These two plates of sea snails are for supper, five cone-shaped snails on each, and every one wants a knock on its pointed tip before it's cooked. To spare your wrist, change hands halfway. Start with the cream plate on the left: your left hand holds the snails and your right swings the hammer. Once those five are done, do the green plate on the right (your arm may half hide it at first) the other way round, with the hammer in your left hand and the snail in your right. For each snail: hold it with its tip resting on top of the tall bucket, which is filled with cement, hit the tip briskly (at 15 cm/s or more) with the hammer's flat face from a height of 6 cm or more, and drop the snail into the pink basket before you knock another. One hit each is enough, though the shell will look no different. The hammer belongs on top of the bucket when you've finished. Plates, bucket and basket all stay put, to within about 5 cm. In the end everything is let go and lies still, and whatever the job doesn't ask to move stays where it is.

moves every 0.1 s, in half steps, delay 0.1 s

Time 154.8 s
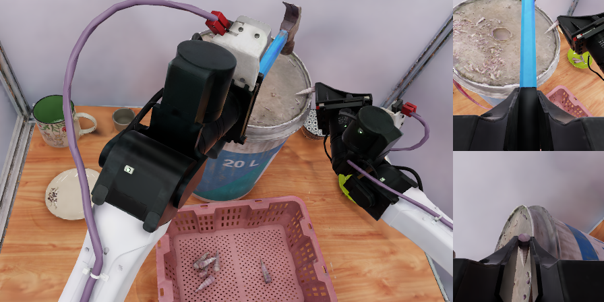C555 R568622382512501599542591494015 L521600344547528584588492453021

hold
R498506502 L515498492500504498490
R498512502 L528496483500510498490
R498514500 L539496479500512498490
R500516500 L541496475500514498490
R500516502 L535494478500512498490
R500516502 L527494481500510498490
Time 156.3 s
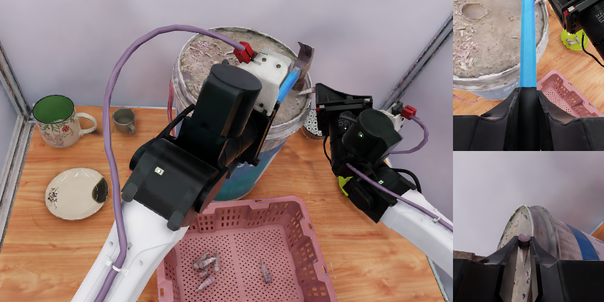C555 R568622381512499599541591496014 L529614341551540576585492448021

R501498496493500493490 L501418492518502488490
R501482490487500490490 L496388485526502485490
R503468480489498491490 L499414490520502488490
R504458470491496491490 L504464499509502495490
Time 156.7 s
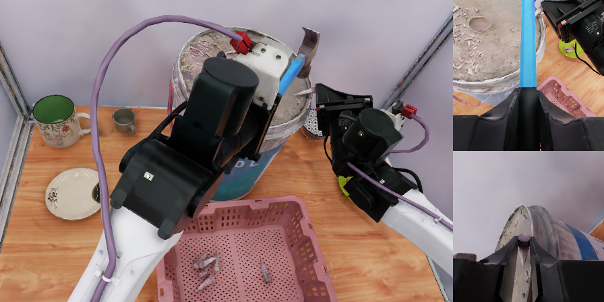C555 R568622381511501599543590494014 L528602339553530579584492447021

R507454459497494494490 L509510507
R511446449501492496490 L511532509489502505490
R513440443502492498490 L511534509489502505490
R515438441506492501490 L511534509489502505490
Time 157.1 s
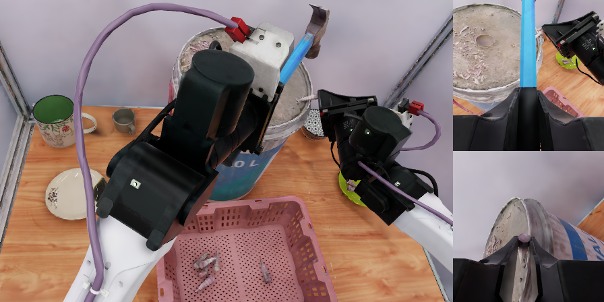C555 R569622376509508599550586489014 L527596339554524581584492446021

R515440443509492505490 L511532509489502505490
R517442446511492507490 L511530509491502505490
R517446446511492507490 L511526507492502503490
R515452443511490505490 L506516503
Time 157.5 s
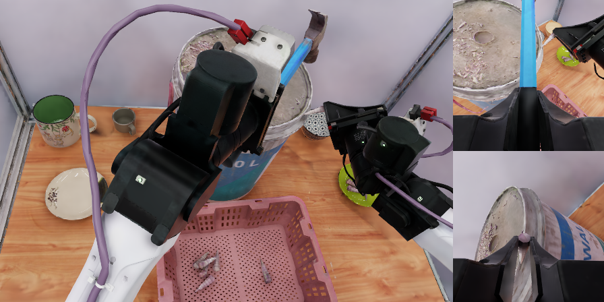C555 R571622367505512599555582487014 L528599340553527580584492447021

R515462431510486503490
R516468421510484501490 L501494496
R512488409507478495490 L500492498
R509508400505474489490 L500492498
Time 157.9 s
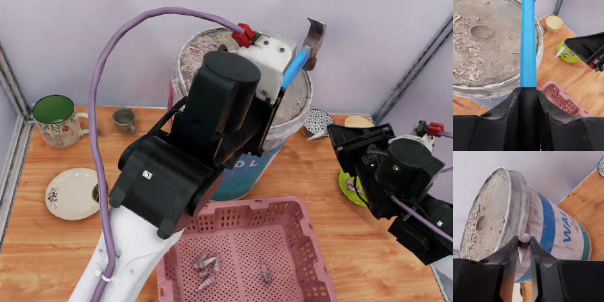C555 R573627356498517599563577488014 L529602340553530579584492446021

R499540399500468482490 L498492498
R492562404497464475490 L498492498
R481576415493462473490 L498494498
R471584426492460469490 L498492498
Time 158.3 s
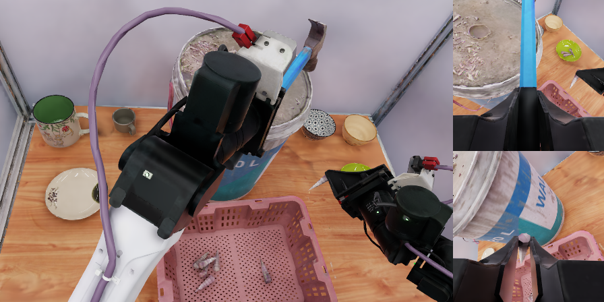C555 R574642338485527595577564494014 L529602340554530579584492446021

R459588438490458468490 L498490498
R452590450490456468490 L496486498
R440588462490456468490 L496484498
R429588473490456470490 L496486498
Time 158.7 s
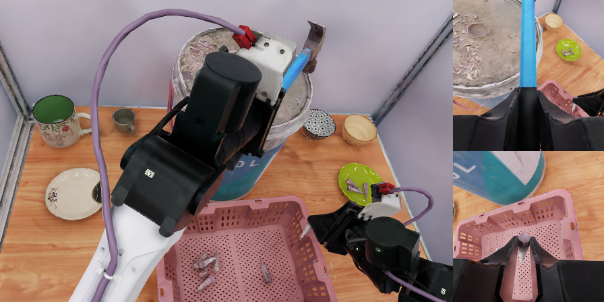C555 R571665325473545585591541507014 L529603340554531579584491446021

R417594485489458472490 L497488496
R414600493489460474490 L497490496
R417580504492466483490 L498492498
R420554512497474494490 L500496500
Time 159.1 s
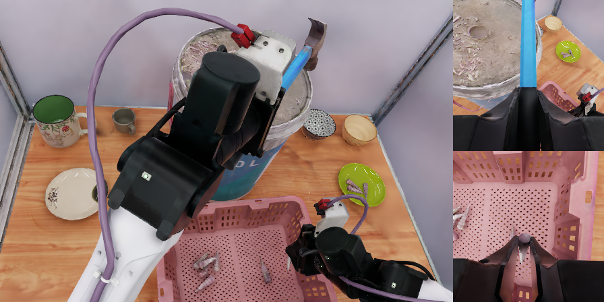C555 R565690318472567569596516524014 L529601340554529579584491446021

R428498525509486511521
R435466532513494522521
R443444537519500529519
R447440538518504531500
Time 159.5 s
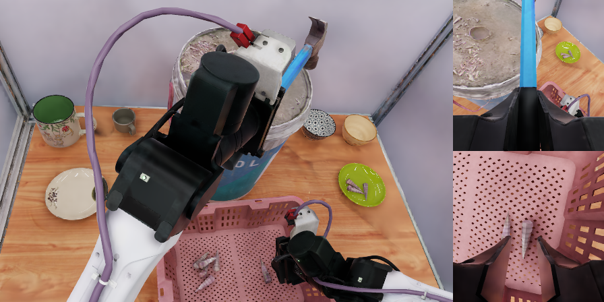C555 R562700316474575561594506533033 L529601339554529579584492446021

R449440538518504531500
R449442536516506530500
R451444534517506528500
R458448531515504526500
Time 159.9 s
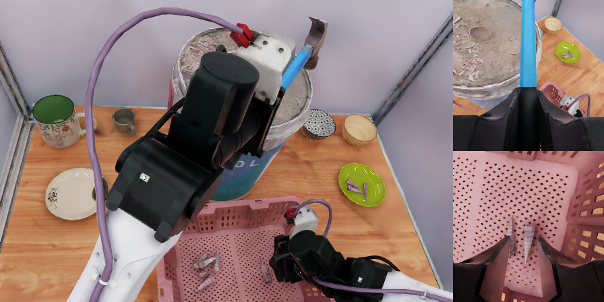C555 R560699317471573562594508534034 L529601339554529579584492446021

R464454528511504522500
R475464521508504517500
R486478512505504511500
R495492505501502504500
